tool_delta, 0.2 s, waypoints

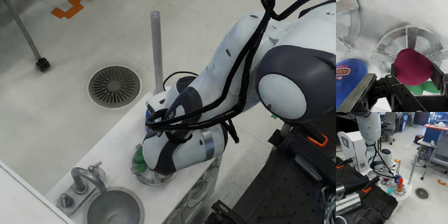R -19 1078 535, -20 98 3, -15 -1 -99, 51. Camera 1146, 0 85 53, 100 0 0

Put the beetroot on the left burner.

R501503515499500498466
